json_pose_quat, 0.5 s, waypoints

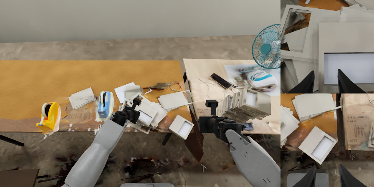R 422 -239 255, 53 0 -85, -1 -100 0, 35. L 549 90 86, 53 -36 -77, -56 -83 0, 34. Base. Head 0 56. Camera 159 61 887, 56 0 -83, 0 -100 0
{"right": {"position": [0.422, -0.239, 0.255], "rotation": [0.001, 0.961, -0.003, 0.277], "gripper": 0.035}, "left": {"position": [0.549, 0.090, 0.086], "rotation": [0.099, 0.898, -0.278, 0.327], "gripper": 0.034}, "base": [0.000, 0.000, 0.000], "head": [0.000, 0.980]}

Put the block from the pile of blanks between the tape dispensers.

{"right": {"rotation": [0.001, 0.961, -0.003, 0.278], "gripper": 0.036}, "left": {"position": [0.557, 0.094, 0.076], "rotation": [0.092, 0.899, -0.274, 0.330], "gripper": 0.035}}
